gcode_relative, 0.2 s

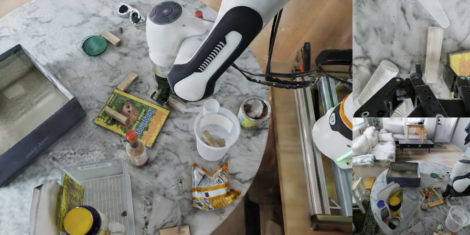R 482 -94 29, -1 0 -100, 54 84 -1, 33. Camera 428 365 816, 3 -45 -89, -100 -7 0

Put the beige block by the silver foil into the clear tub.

G91 G1 X0.0 Y-0.1 Z0.4 A0.0 B0.0 C0.0 S33.3
